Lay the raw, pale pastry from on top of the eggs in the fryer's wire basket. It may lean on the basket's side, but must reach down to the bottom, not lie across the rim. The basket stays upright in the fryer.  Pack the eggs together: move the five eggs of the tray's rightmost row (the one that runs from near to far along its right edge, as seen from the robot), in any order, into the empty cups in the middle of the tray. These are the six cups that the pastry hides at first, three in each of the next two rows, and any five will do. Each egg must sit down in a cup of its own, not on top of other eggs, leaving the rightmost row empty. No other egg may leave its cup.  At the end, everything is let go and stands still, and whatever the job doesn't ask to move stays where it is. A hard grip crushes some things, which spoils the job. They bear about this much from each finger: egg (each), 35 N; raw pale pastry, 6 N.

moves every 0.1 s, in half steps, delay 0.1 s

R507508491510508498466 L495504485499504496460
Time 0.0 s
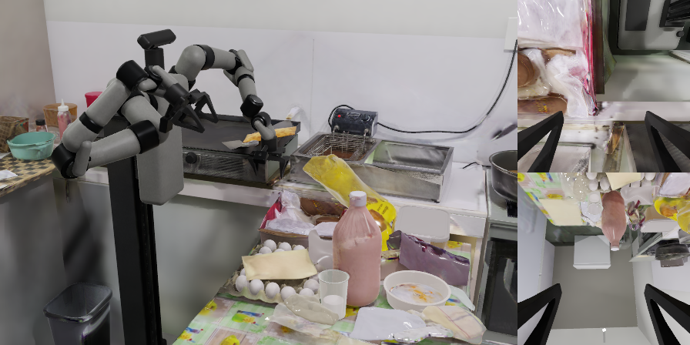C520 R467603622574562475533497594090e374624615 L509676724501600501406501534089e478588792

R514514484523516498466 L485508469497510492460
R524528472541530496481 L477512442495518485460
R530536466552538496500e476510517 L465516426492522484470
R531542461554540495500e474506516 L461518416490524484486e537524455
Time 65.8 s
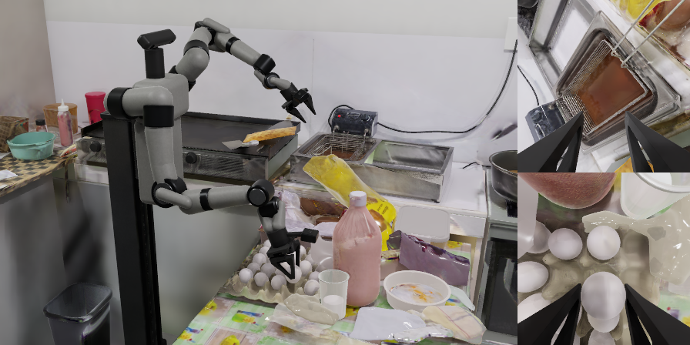C520 R526705606539591488469500405045e435656639 L547633759562578495426558466045e450561800

R504492501
R504494499
R502494499
R503496501
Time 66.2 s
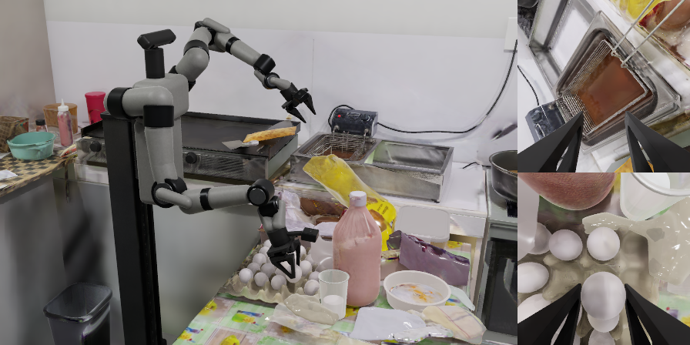C520 R526705606539591487469500405045e435656639 L547633759562578495426558466045e450561800

hold
hold
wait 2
R499522498
R499546496
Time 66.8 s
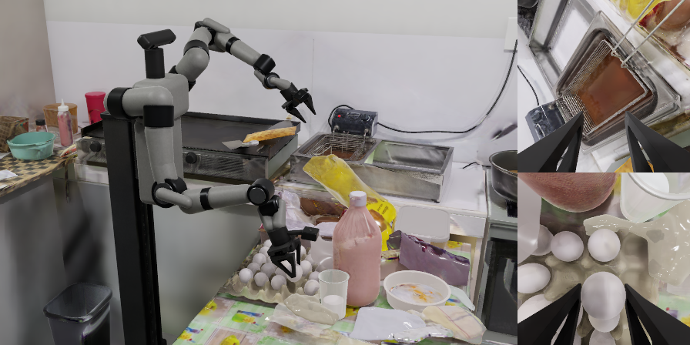C520 R527705606541590486469500405045e435656639 L547633759562578495426558466045e450561800

R493554498
R492546501
R497526499
R498516501
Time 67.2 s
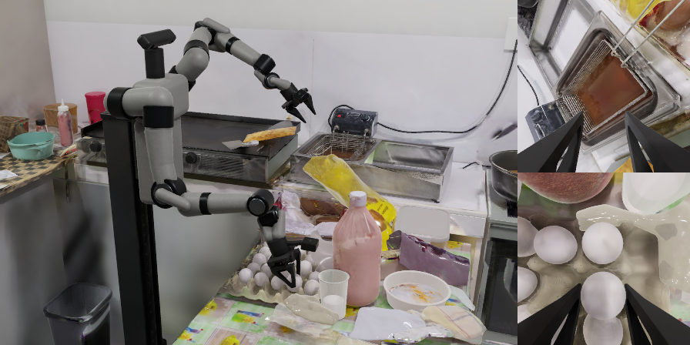C520 R526713606540591487469500405045e434657639 L547633759562578495426558466045e450561800

R500512500
R499512503
R499510503500500500514
R499506503500500500507
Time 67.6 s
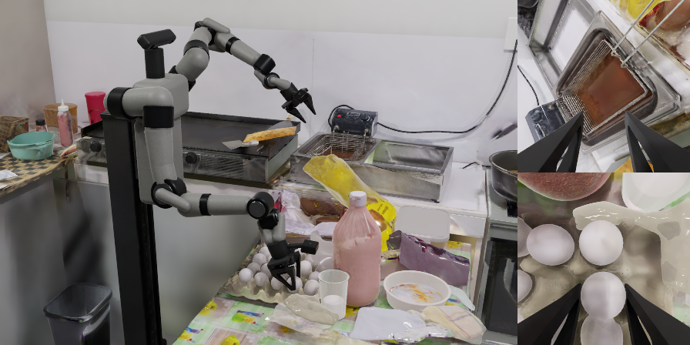C520 R527714606541590486469500405050e434657640 L547633759562578495426558466045e450561800

R496506501
R496506499
R497504499
R496504499
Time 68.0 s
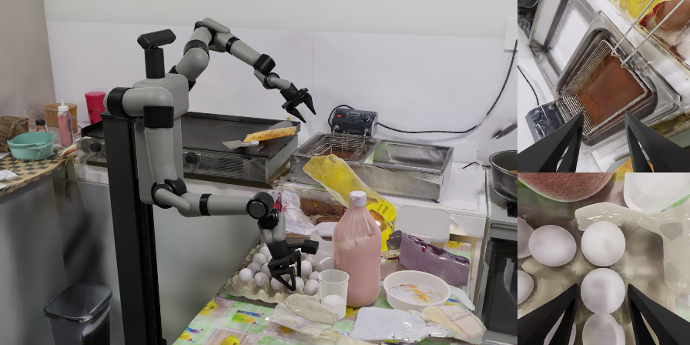C520 R527714606541590486469500405053e434657640 L547633759562578495426558466045e450561800

R496504499
R497482499
R497460499
R497428497
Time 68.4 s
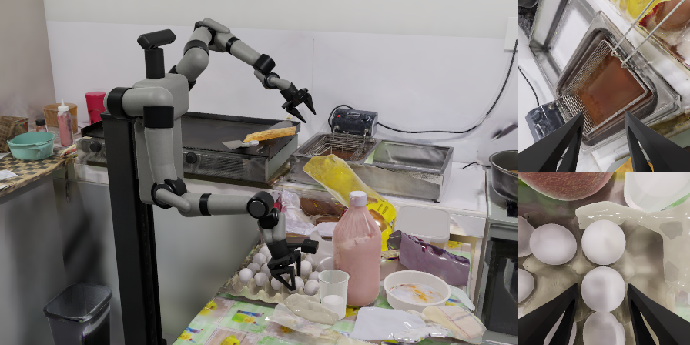C520 R526710607539591487469500405053e434657640 L547633759562578495426558466045e450561800

R495410491
R481402488497500492500
R467402484493500488500
R464428488493500486500
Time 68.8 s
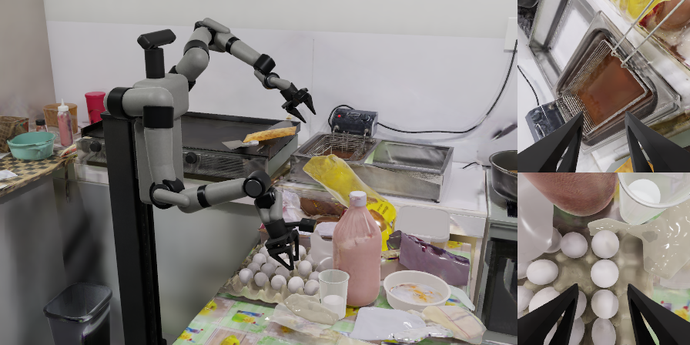C520 R524692606545588486470501405053e431658639 L547633759562578495426558466045e450561800

R463464497497500491500
R474488499
R490494497
R500496500
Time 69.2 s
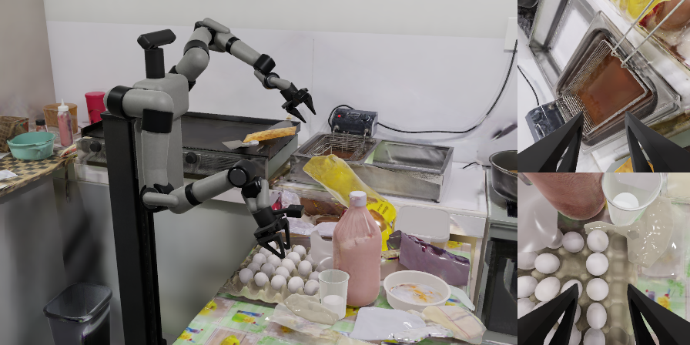C520 R519688605548586484469500405053e426660639 L547633759562578495426558466045e450561800

R499492498
R501492497
R502492499
R499496498
hold
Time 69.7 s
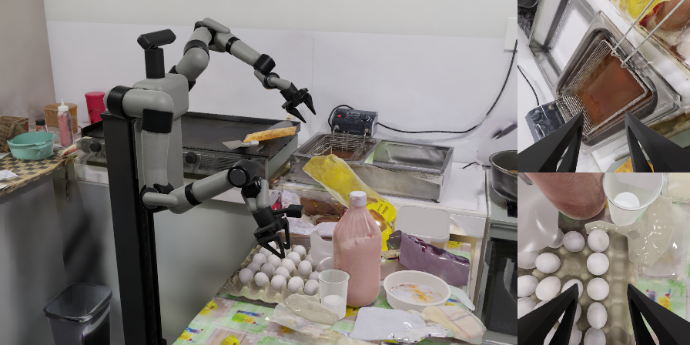C520 R519688605549586485469501405053e426660639 L547633759562578495426558466045e450561800

hold
hold
hold
hold
